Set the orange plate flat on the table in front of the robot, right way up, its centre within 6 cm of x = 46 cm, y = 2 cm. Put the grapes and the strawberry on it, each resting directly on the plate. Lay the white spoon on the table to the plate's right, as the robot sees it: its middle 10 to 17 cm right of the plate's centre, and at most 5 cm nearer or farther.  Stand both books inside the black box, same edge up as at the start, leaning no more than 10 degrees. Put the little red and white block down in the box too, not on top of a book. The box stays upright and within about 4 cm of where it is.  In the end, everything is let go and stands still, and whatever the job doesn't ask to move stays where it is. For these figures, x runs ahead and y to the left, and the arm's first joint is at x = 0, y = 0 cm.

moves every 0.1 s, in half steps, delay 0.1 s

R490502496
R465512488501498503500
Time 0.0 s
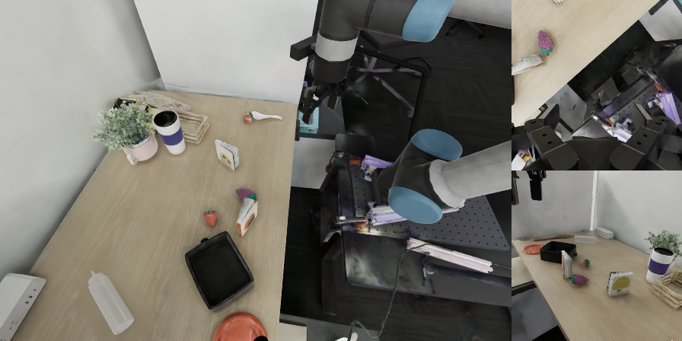C554 R539610371502600497577501564085

R427528470501496506500
R380548443502494508500
R338574405501494510500
R305602356500492512500
R342588372499494509500
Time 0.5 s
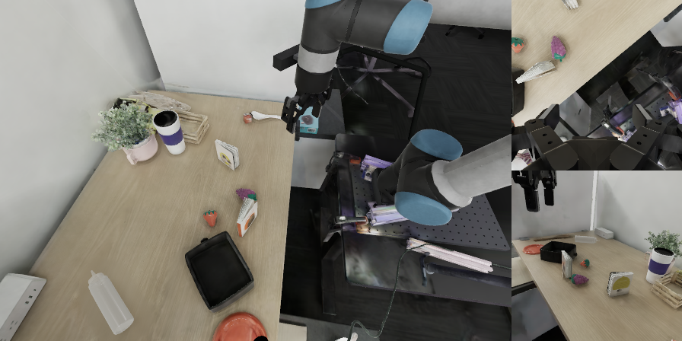C554 R526615366499600498575503566085

R334612325497492512500
R340636274494490513500
R375614308495492511500
R385642255493490512500
R425610311495494508500
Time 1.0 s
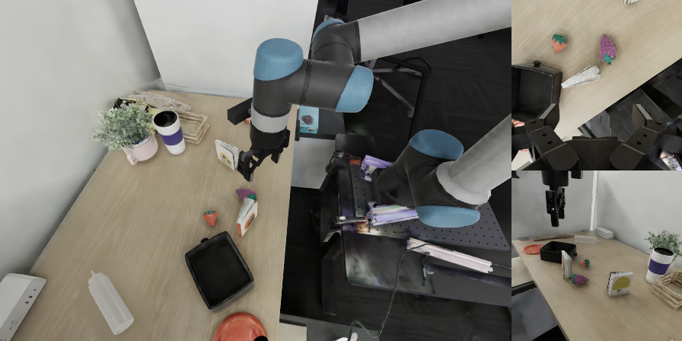C554 R501631340492600496572508569085

R437638258492492509500
R462608313494494506500
R477638261491492506500
R490606317492494505500
R510634273490492505500
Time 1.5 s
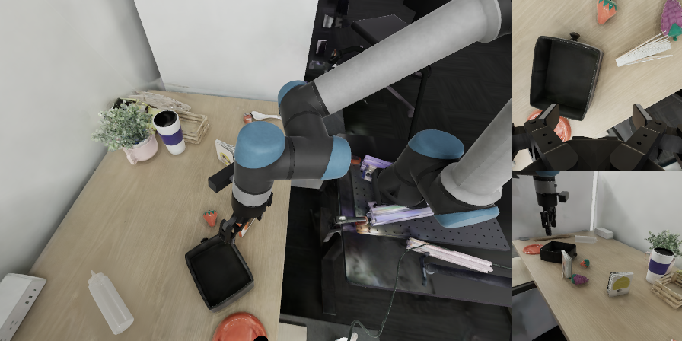C554 R491649308488599492569514571085

R516602328493494503500
R535622298491494504500
R554630290491494504500
R549606332492494502500
R556602344492494502500
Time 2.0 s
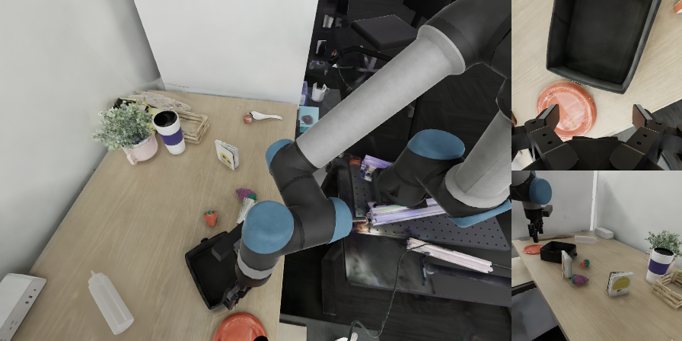C554 R494666278486598487566519572085

R548580382493496500500
R537556419
R525536449
R514520474
R509512486
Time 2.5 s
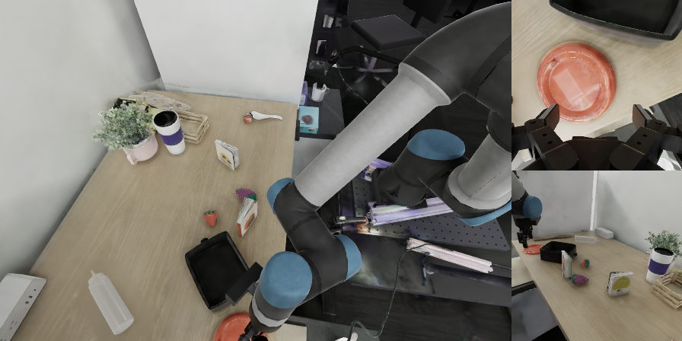C554 R500677261485598484565522573085

R506508494
R504506498
hold
hold
hold
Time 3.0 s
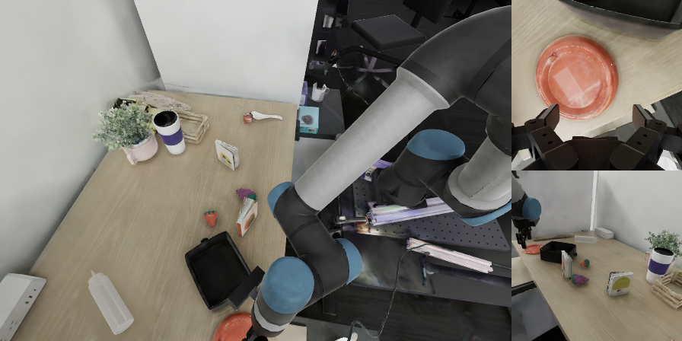C554 R501678260486598483565522573085

hold
hold
R496508510500500500466
R494516517500500500466
R492522521500500500466
R490528524
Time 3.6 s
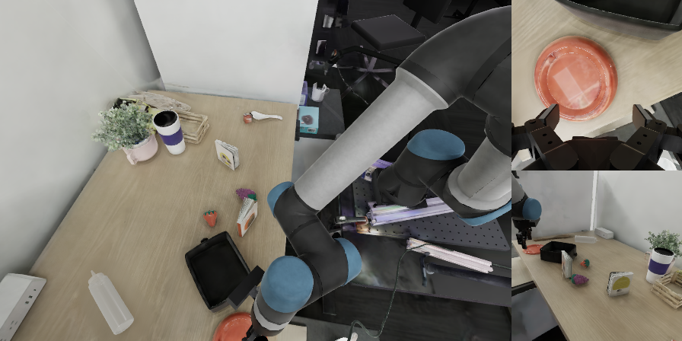C554 R501679261486598483565522573078

R488532526500500500480
R488532526500500500495
R491538522
R493540519
R494540513
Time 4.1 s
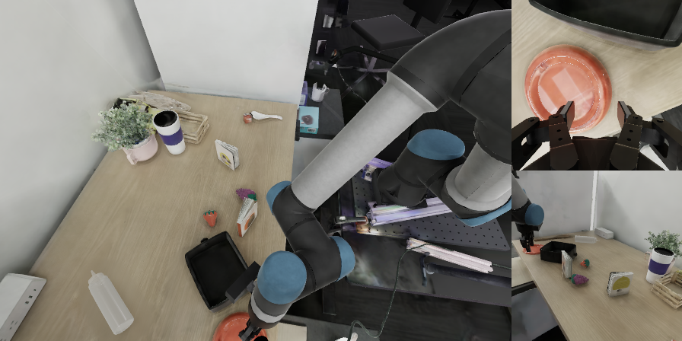C554 R499684264486598483565522573051

R496534510
R499526506
R498520503
R499514502
R499510502
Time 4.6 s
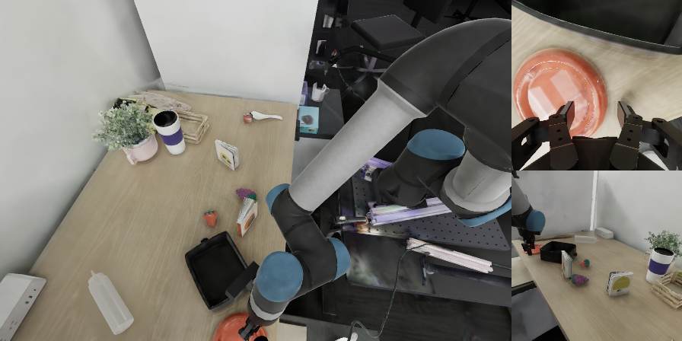C554 R499688265486598483565522573051

R499506502
R499504502
hold
R499502502500500500460
R500500500500500500460
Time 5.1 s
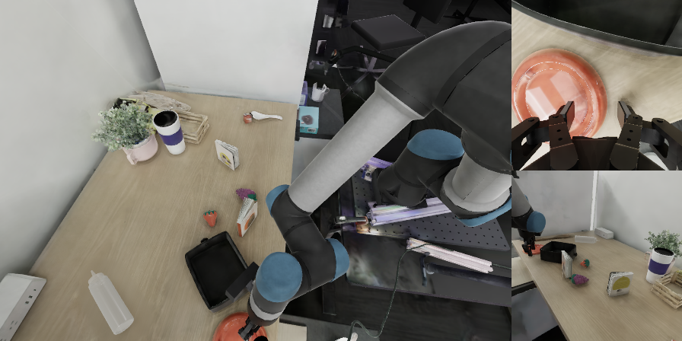C554 R498689265486598483565522573051

R500500500500500500460
hold
R503494502500500500463
R505490503500500500478
R503490502500500500481
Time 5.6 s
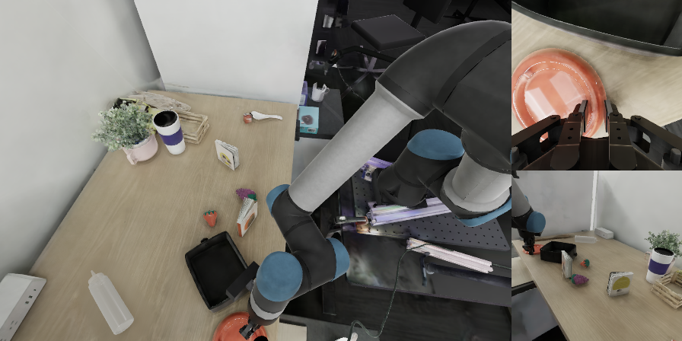C554 R499689266486598483565522573019

R503490502500500500481
R502492501500500500481
R500492500
R500492500
R500494500
R500494500
R500484500
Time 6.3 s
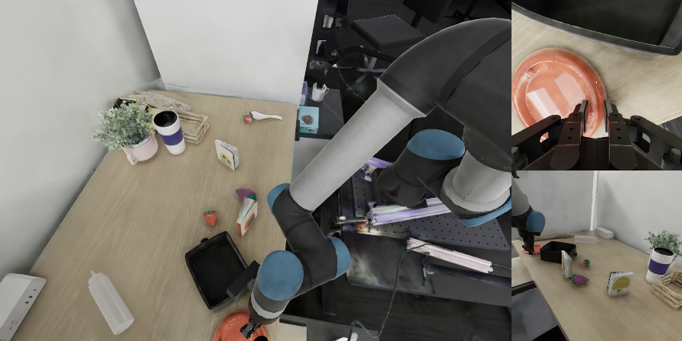C554 R499689266486598483565522573018

R500472500
R500472500
R500466500
R498462499
R498466499
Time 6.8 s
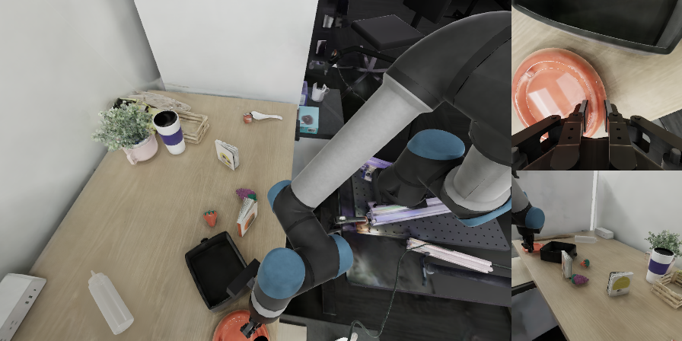C554 R500685266486598483565522573018

R497464498
R497460498
R497466498
R497462498
R497460498
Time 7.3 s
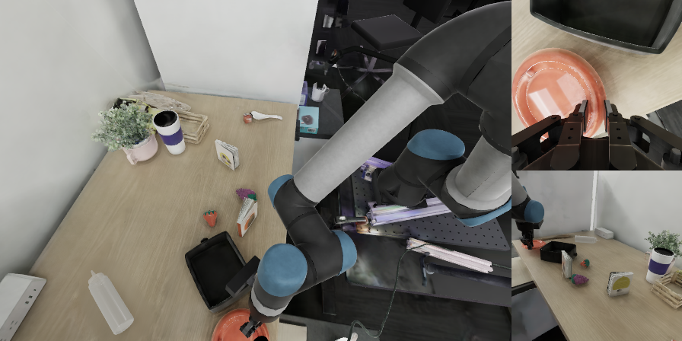C554 R500680266486598483565522573018

R497466498
R497462498
R497460498
R497464498
R497462498
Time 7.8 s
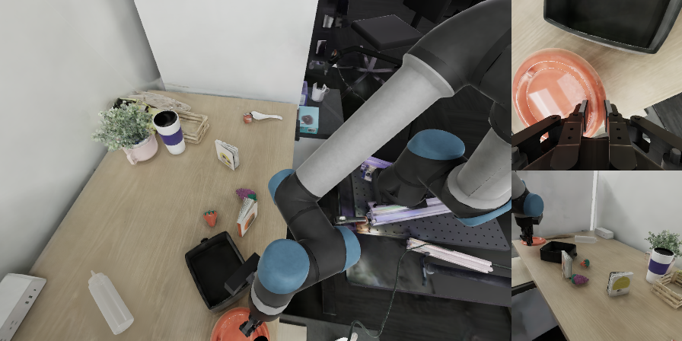C554 R500674266486598483565522573018

R497458498
R497464498
R497462498
R497460498
R497466498
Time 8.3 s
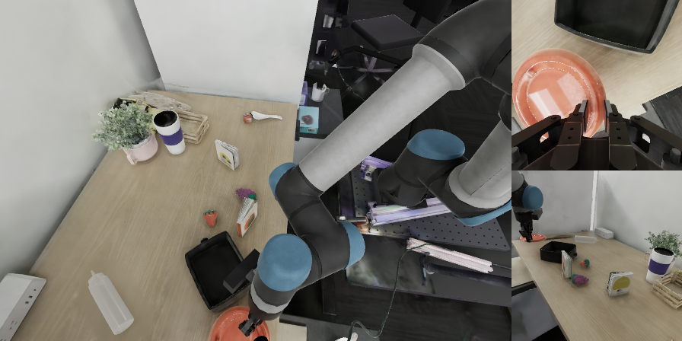C554 R500669266486598483565522573018

R497462498
R497458498
R497464498
R497474498
R497482498
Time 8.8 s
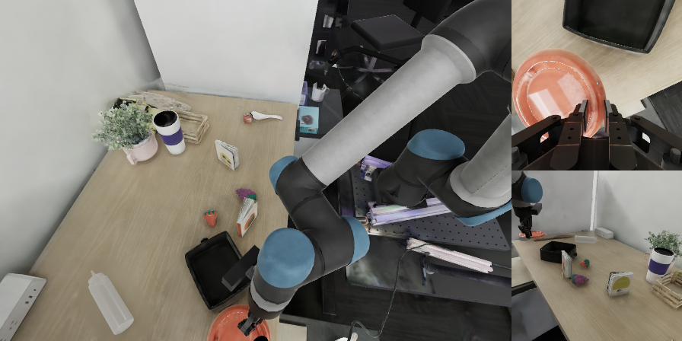C554 R500663266486598483565522573018

R497490498
R497494498
R497496498
hold
hold
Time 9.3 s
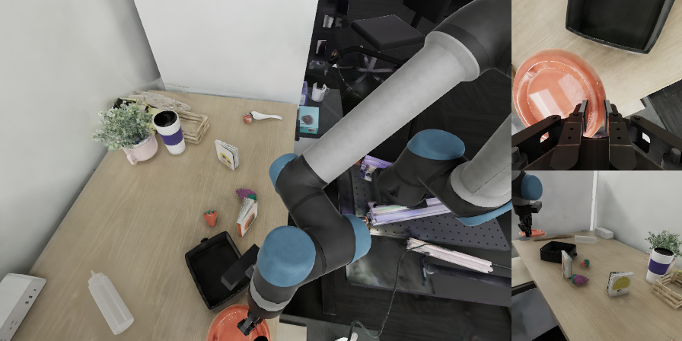C554 R499662266486598483565522573018

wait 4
R498502511
R487500539503498499490
R471496583
R458490639504496498490
R448486696506496499490
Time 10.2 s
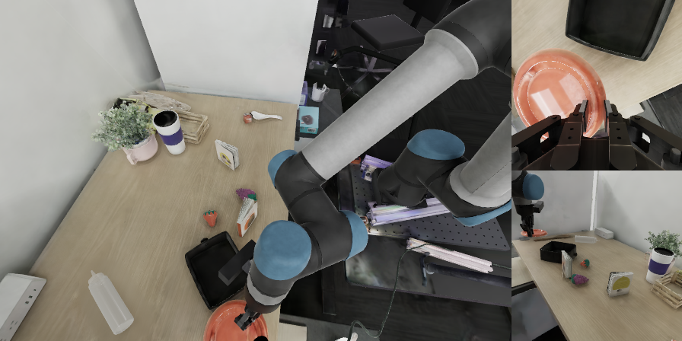C554 R497661270486598484564522574018

R446482747505496496490
R461486705504496498490
R471486734505496496490
R487486761503494495490
R496490713502496497490
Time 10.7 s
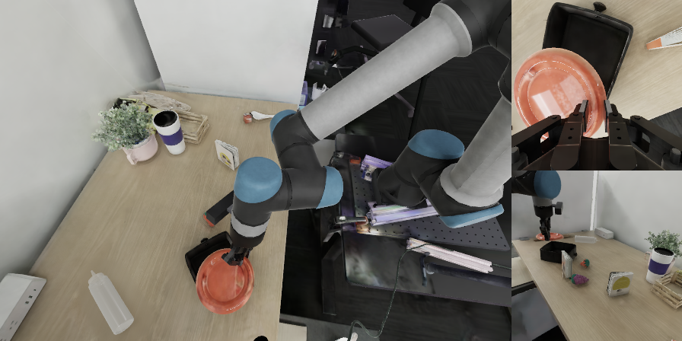C554 R490659301487598486563519575018

R513488742502494497490
R534488762499494497490
R533490710
R553492732
R573492737498496499490
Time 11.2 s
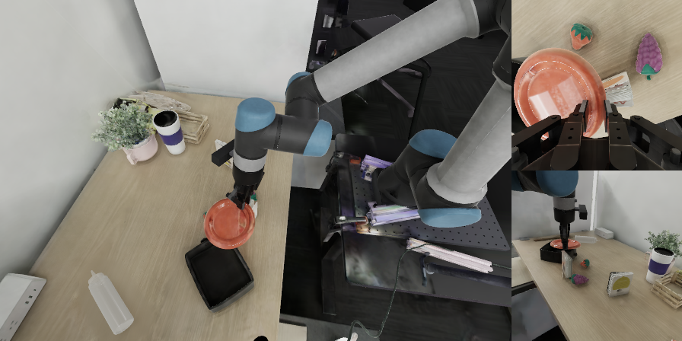C554 R491656338489598486561518577018

R596494749496494500490
R583496694
R594498684496496500490
R601498667496496502490
R607500657496496502490
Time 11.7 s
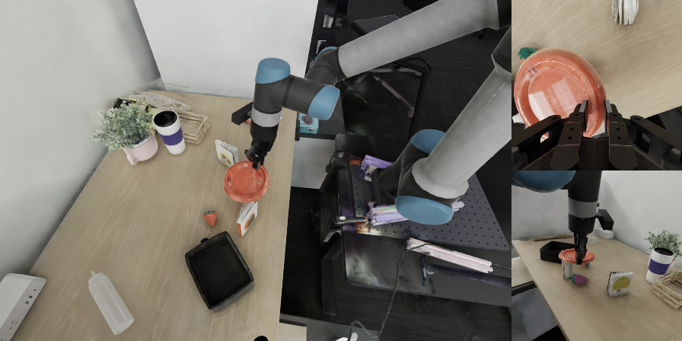C554 R502655371489598485559519579018

R606500640495496504490
R594502613495496504490
R572502581
R549504550
R531504526
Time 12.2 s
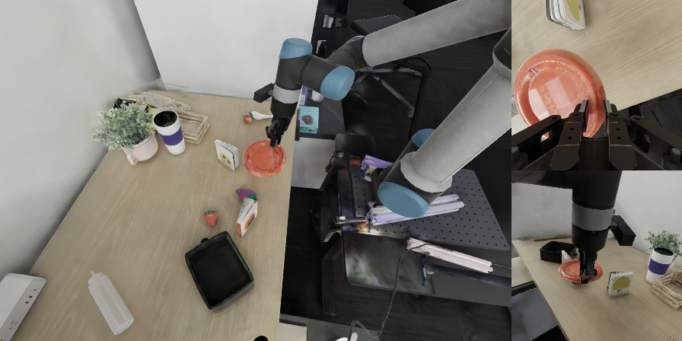C554 R516655391488598483557521579018

R519504512
R510502504
R506502501
R503502499
hold
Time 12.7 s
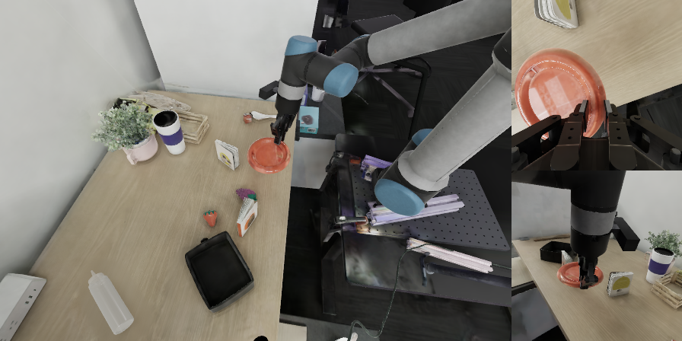C554 R519655393487598482557522579018

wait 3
R500512500
R500524500
R500528500
R500536500
R500540500
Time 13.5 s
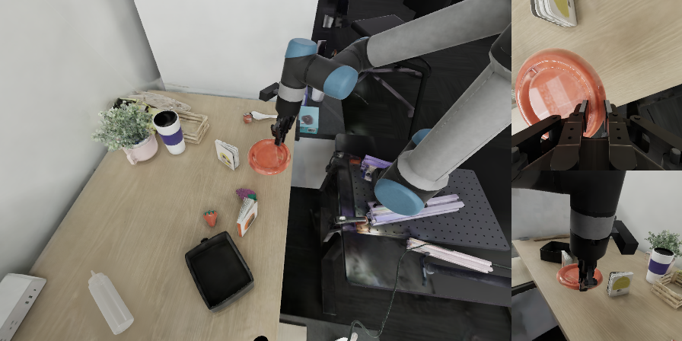C554 R519657393488598482557522579018

R498536499
R498540499
R498542499
R500538500
R500540500
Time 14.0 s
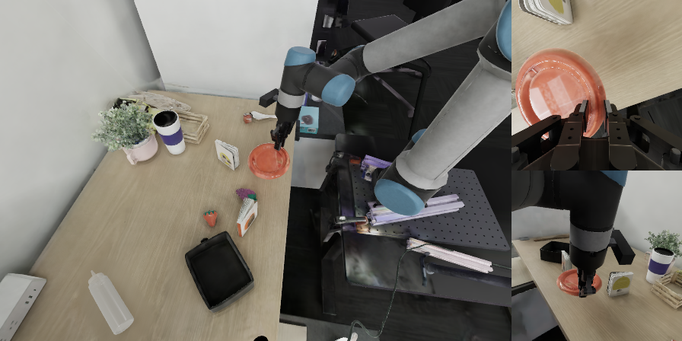C554 R519663393488598482557522579018

R499542502
R499538502
R499540502
R499542502
R500538500
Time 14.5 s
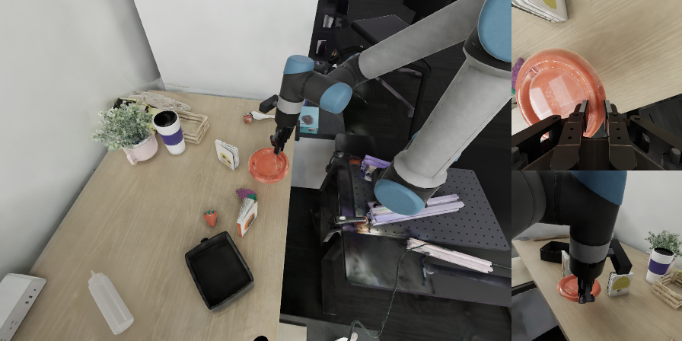C554 R519668393488598482557522579018

R500540500
R500542500
R499538502
R499540502
R499542502
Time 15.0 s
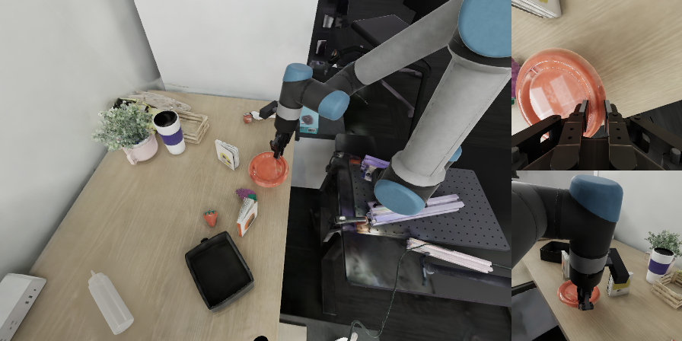C554 R519674393488598482557522579018

R499538502
R500538500
R500538500
R500538500
R499530502
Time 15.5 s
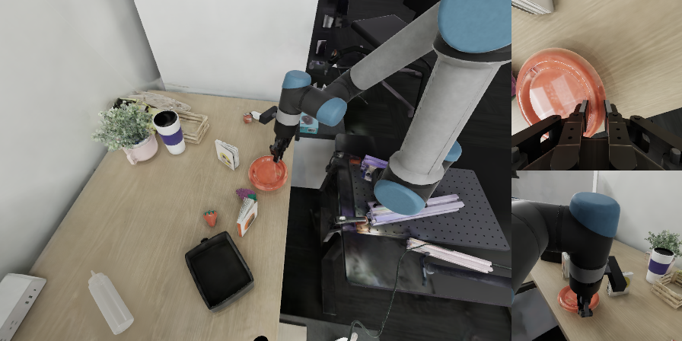C554 R519680393488598482557522579018

R499528502
R499526502
R499526502
R500526500
R500524500
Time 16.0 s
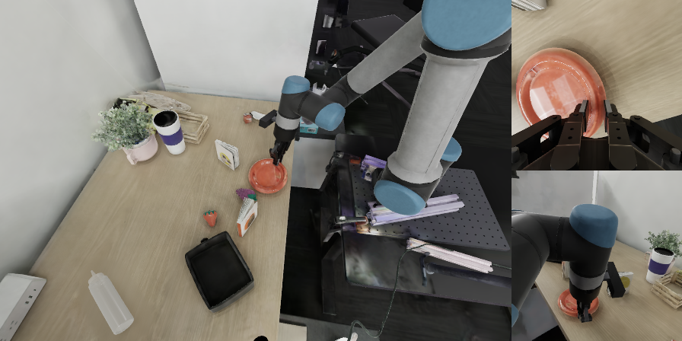C554 R519684393488598482557522579018

R500520500
R499518502
R499514502
R499512502
R499510502500500500525
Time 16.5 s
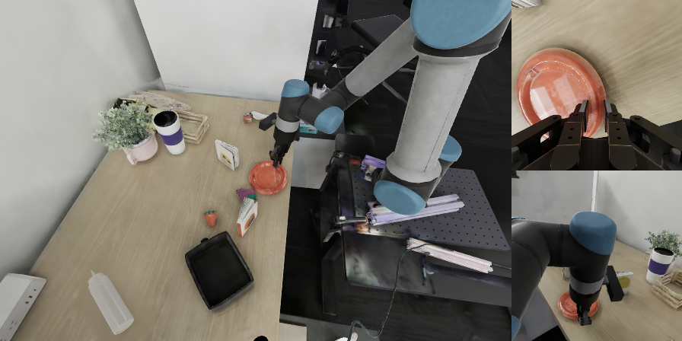C554 R519687393488598482557522579018

R500506500500500500525
R500506500500500500525
R500504500500500500525
R500504500500500500519
hold
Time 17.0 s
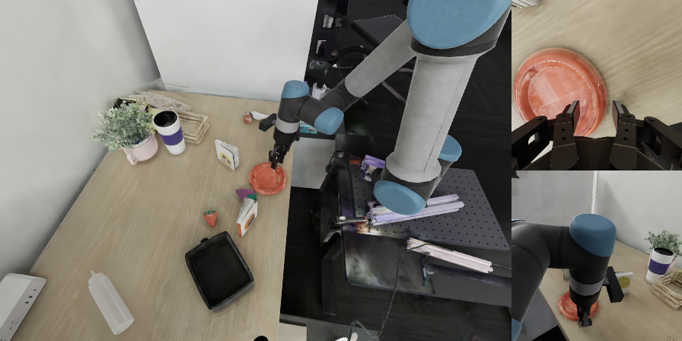C554 R519687393487597482557522579041

hold
hold
hold
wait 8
R500486500500500500523
R500474500500500500523
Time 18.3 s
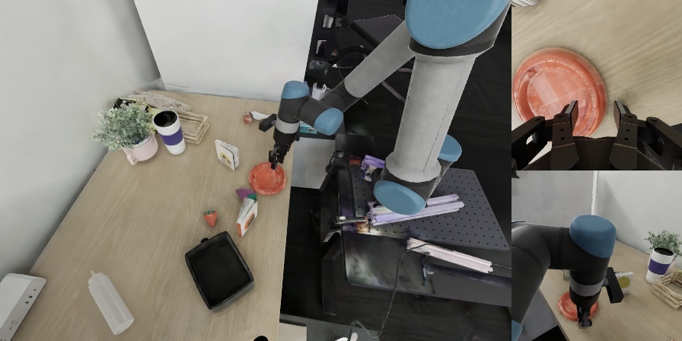C554 R519688393487597482557522579043

R500464500500500500523
R499468502502500501523
R499476502502500501510
R499484502
R498490503
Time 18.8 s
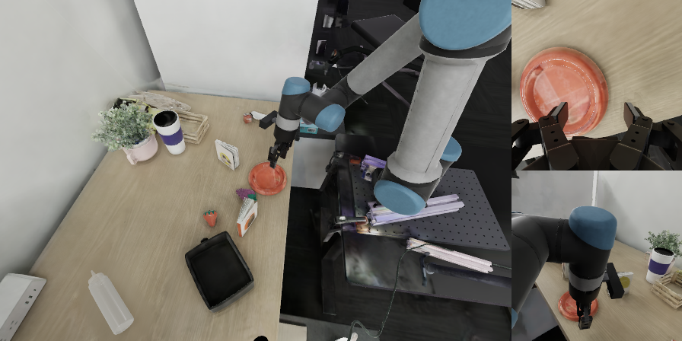C554 R519684393487598482557522579066

R499494502
R499496502
hold
hold
hold
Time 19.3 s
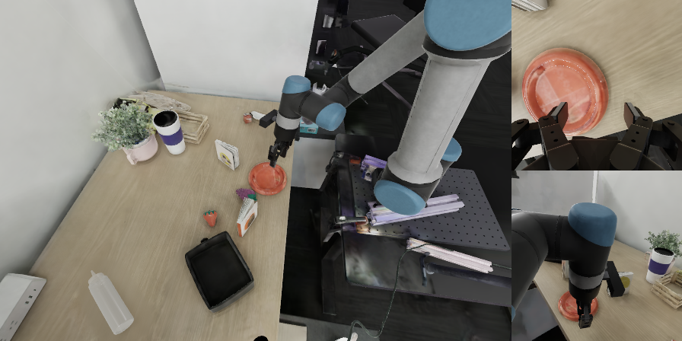C554 R519683393487598482557522579066

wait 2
R498502503498502499500
R494500510499508497500
R487500520499516494500
R481500533500526493500
R473498547499536490500
R466498561500548488500
R459498576499558487500
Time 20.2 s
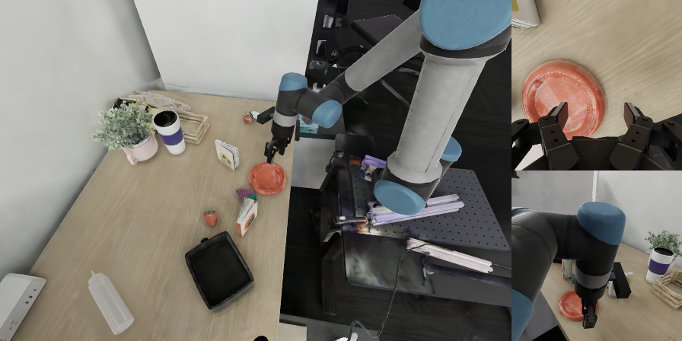C554 R516682397488598483565520573066

R454496589500566486500
R452496600499574483500
R448496609499582483500
R447496615499586483500
R445496621502592482500
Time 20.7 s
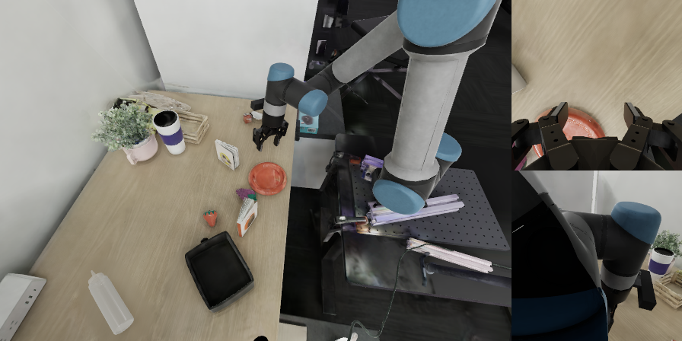C554 R509681410490599487587515546066

R444496623502594482500
R445496626502596482500
R447496625502596485500
R450496625502596485500
R454496622504594486500
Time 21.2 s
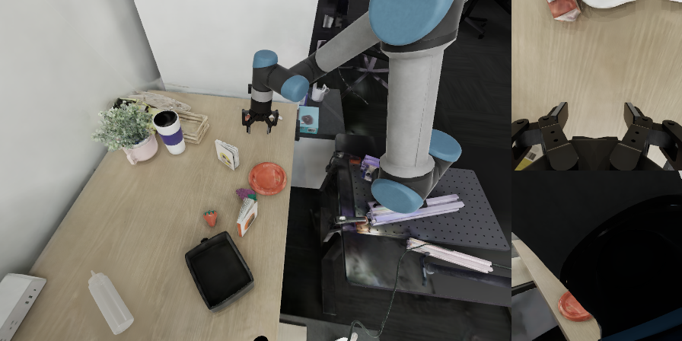C554 R500680429494600492600506500066

R457498617505592489500
R461498610505586489500
R465500601505580492500
R470500592505574492500
R475500581504564493500
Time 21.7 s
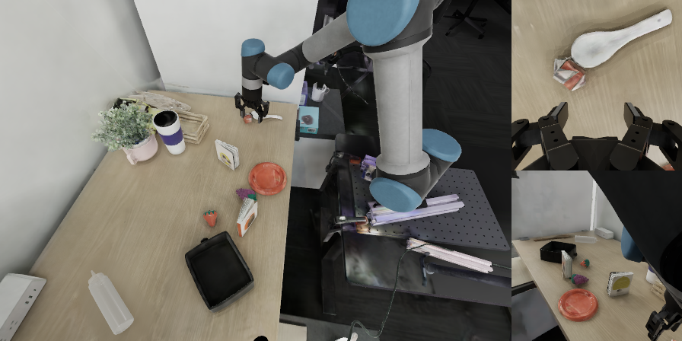C554 R493679446497600497589501455066

R481502568503556495500
R485502554503544495500
R490504539502532497500
R494504525499520497500
R498506515499512497500
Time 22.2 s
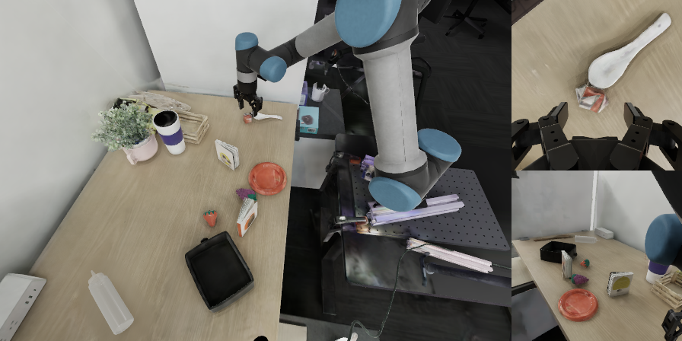C554 R490678456499600500574501432066

R500506507498506499500
R502506504
R502506501
R502506501
R502506501
R503504499
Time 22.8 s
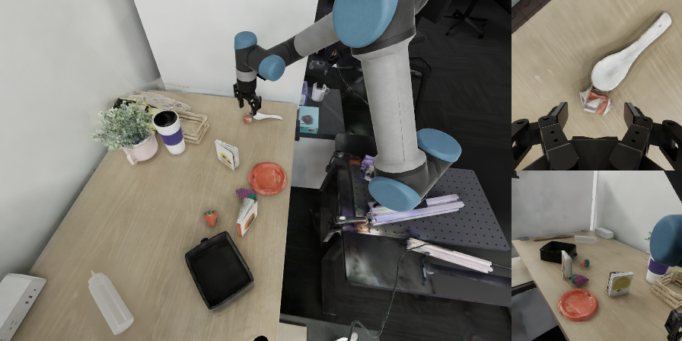C554 R490678457500600500571500430066

R501502498
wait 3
R498512496500490500500
R497524493500480500500
R495526492500478500500
R494534494500480500500
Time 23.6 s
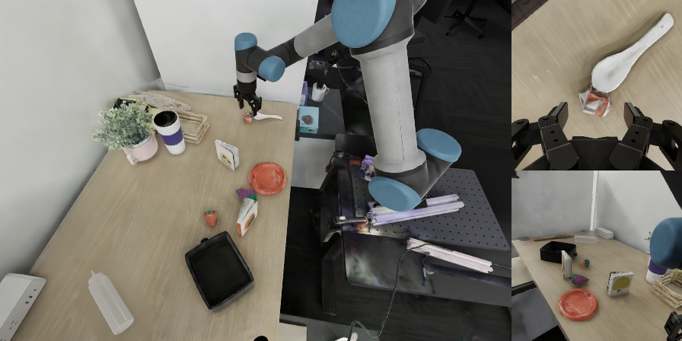C554 R490680457500600499573500432066

R496538495500486500500
R496534495500492500500
R498536496
R498536496
R498536499
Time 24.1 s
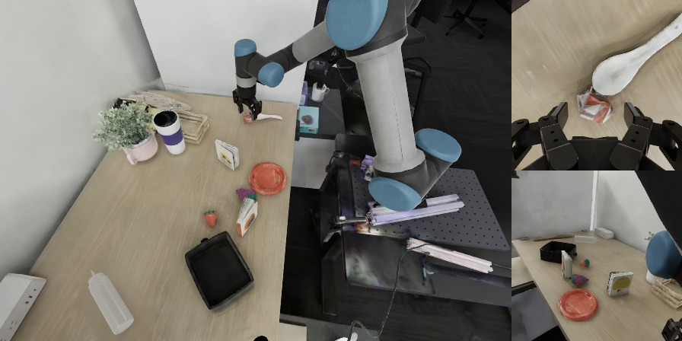C554 R489685457500600499577499437066

R498528499
R498518499
R498510499
R498506499
hold
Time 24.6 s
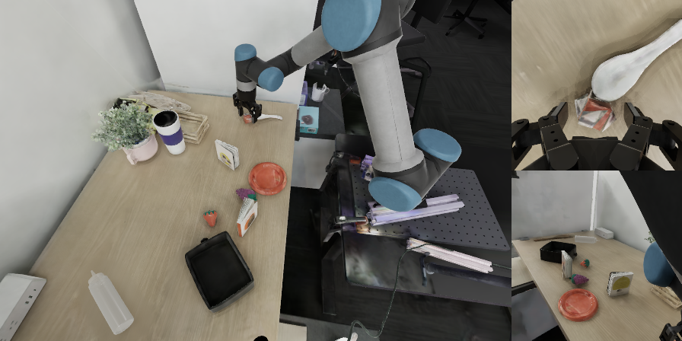C554 R489689457500600499578499437066

R498502499502498501460
R499500497502500501460
R499500497500500500460
hold
R498498499500500500460
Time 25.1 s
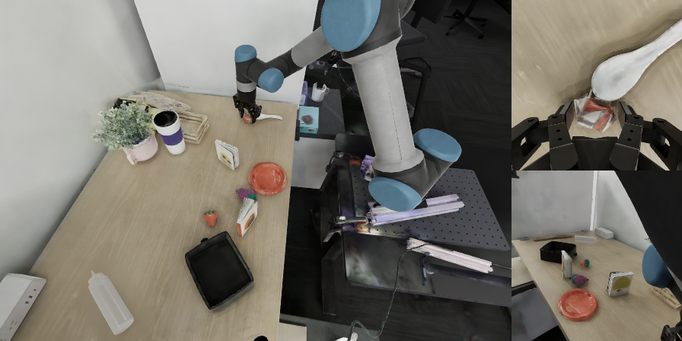C554 R489689457500600499578500437044

R500498500500500500463
R500498500500500500466
R500498500500500500466
R500498500500500500466
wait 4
R499486502
R499474502
R499464502
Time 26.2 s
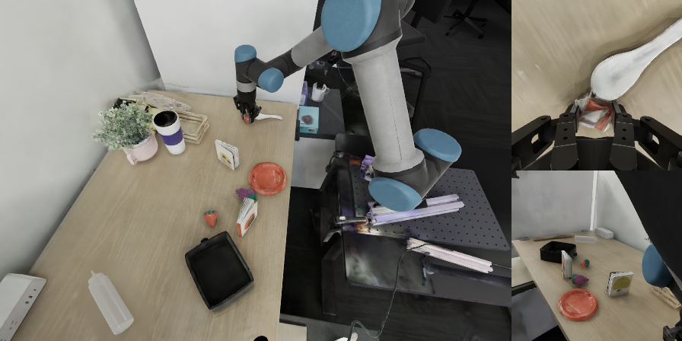C554 R489689456500600499578500437034

R499456502
R499452502
R498448503
R498460503
R498470503
